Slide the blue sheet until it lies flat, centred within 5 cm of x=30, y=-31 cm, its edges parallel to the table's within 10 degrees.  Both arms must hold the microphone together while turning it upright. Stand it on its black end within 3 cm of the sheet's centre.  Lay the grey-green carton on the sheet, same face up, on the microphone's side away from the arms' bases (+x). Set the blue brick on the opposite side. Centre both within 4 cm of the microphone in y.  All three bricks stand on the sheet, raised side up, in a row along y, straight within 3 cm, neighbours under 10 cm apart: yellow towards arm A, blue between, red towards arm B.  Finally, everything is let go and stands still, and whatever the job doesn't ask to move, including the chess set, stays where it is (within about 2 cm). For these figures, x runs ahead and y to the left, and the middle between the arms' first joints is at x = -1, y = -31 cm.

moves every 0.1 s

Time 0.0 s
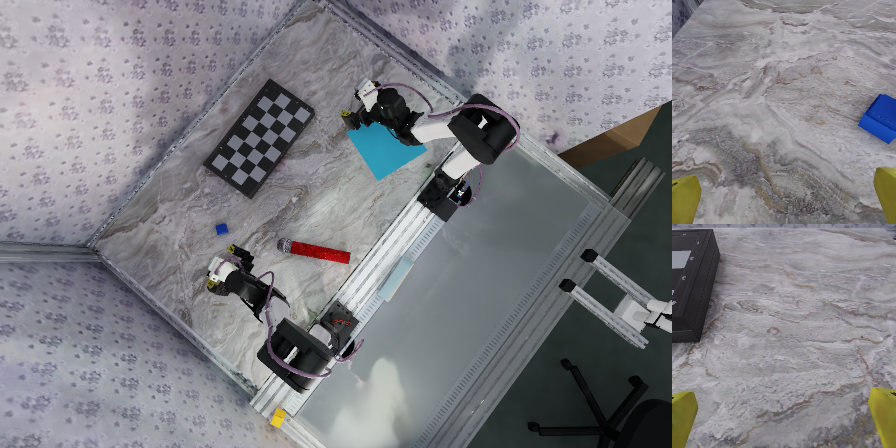C584 R509756374431547555562500578093 L410760244421540546551502586093

R504499497499500499487 L502500493500500500469
R508498495498501499487 L504499487500499500469
R518496489491503494493 L509497468500494499484
R526492485484506491500 L512492454500489500500
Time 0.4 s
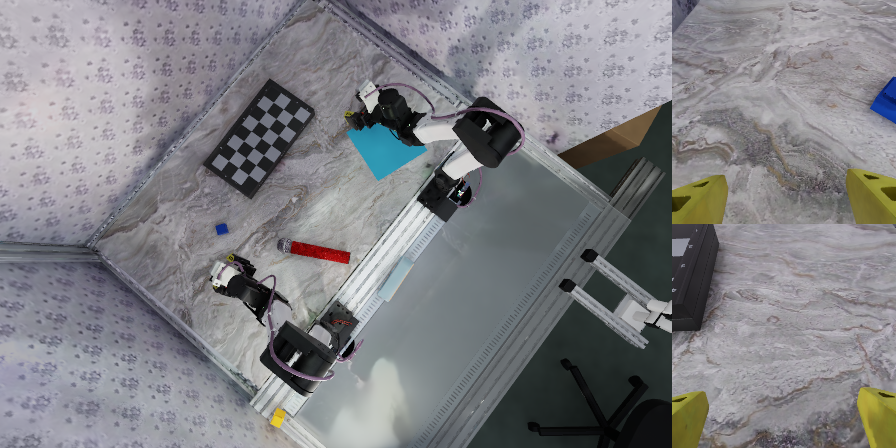C584 R511757373432550553562500578081 L412762240420542544549502587063

R532490481476509486500 L517488438500479499500
R535494479470512482500 L520491429499471497500
R541500476466515479500 L523496419499464494500
R548507471463516476500 L525503412498459492500
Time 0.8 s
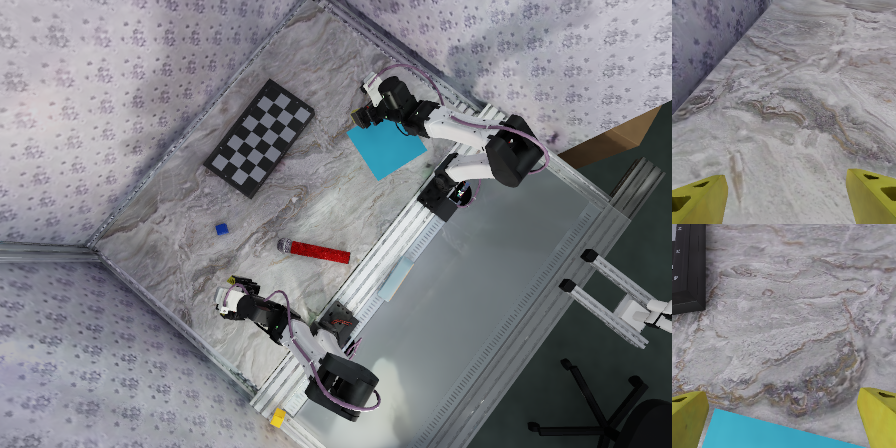C584 R519751368445571545570509571081 L418755220411539523525499597063

R552509467462518474500 L530509408498457489500
R553504466463519474500 L534512406497456487500
R552501465464519473500 L538512408498457486500
R553503463463520472500 L542512411498458486500
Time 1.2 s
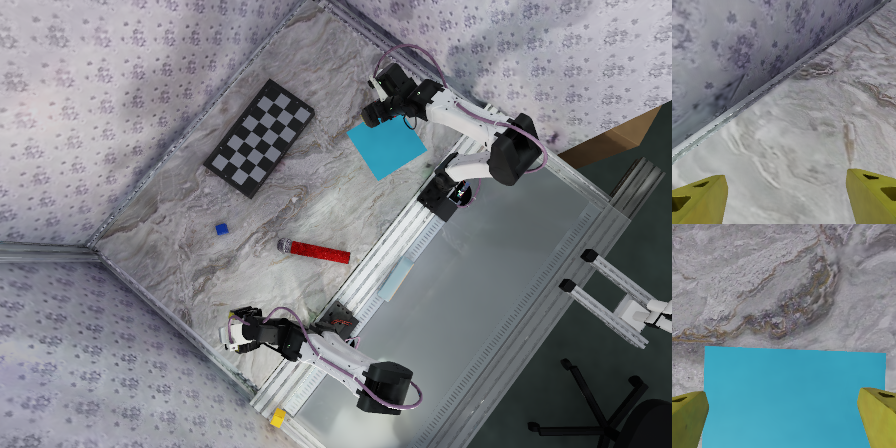C584 R529750363466589529581512557081 L425753197410543490488497599063

R553502462465519473500 L545508418500460487500
R551499462468518475500 L545502424501462489500
R543496466476513481500 L547494428502462491500
R534494470483509487500 L548489430503462493500
